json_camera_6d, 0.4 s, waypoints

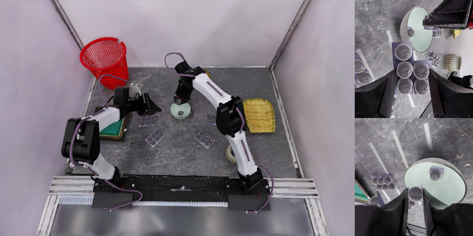R 4 -88 1039, -25 26 93, 92 38 14, 22. L -109 -40 994, 78 -14 61, 58 -20 -79, 50. Camera 956, -4 -49 -87
{"right": {"position": [0.004, -0.088, 1.039], "rotation": [0.314, -0.888, 0.335, 0.916, 0.377, 0.141], "gripper": 0.022}, "left": {"position": [-0.109, -0.040, 0.994], "rotation": [-0.229, -0.970, 0.077, 0.578, -0.199, -0.792], "gripper": 0.050}}

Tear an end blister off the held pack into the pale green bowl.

{"right": {"position": [0.021, -0.067, 1.073], "rotation": [0.300, -0.898, 0.322, 0.940, 0.336, 0.063], "gripper": 0.018}, "left": {"position": [-0.109, -0.040, 0.995], "rotation": [-0.224, -0.972, 0.070, 0.580, -0.190, -0.792], "gripper": 0.043}}
